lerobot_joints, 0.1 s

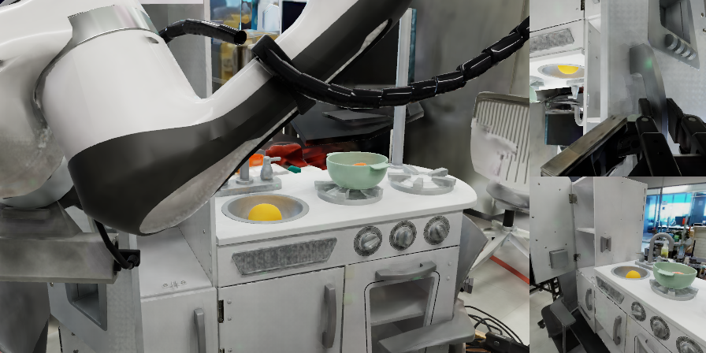R joints 32 33 23 -91 -72 100 121, 593 395 159, 67 -53 -52, 63 78 1, 18. Camera -6 618 376, 75 -59 -30, -62 -79 0
{"j1.pos": 32.3, "j2.pos": 33.3, "j3.pos": 23.1, "j4.pos": -91.3, "j5.pos": -72.2, "j6.pos": 100.1, "j7.pos": 120.9, "grip.pos": 21}

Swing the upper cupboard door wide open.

{"j1.pos": 38.5, "j2.pos": 45.5, "j3.pos": 22.7, "j4.pos": -71.0, "j5.pos": -70.5, "j6.pos": 90.4, "j7.pos": 116.4, "grip.pos": 0}
